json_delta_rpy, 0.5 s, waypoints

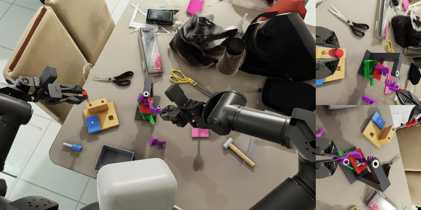R 466 -52 165, 36 51 -78, 82 -57 0, 4. L 518 276 166, 29 -70 -65, -93 -38 -1, 19. Camera 32 -48 1164, 42 2 -91, 7 -100 1

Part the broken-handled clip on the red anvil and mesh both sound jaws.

{"right": {"position": {"x": 0.0, "y": 0.0, "z": 0.1}, "grip": 0.00}, "left": {"position": {"x": -0.5, "y": 0.0, "z": -30.7}, "rotation": {"roll": 0.0, "pitch": 0.3, "yaw": 0.1}, "grip": 0.00}}
